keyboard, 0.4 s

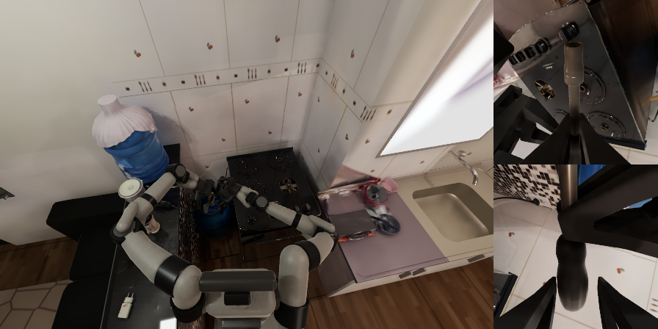R -149 881 602, -75 29 59, -35 -94 2, 35. L -177 887 545, 52 85 8, -82 48 30, 7. Camera 1159, -2 77 63, 100 3 0

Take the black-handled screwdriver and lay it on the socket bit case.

R> f1 s1 x19 L> a1 r1 w1 x7
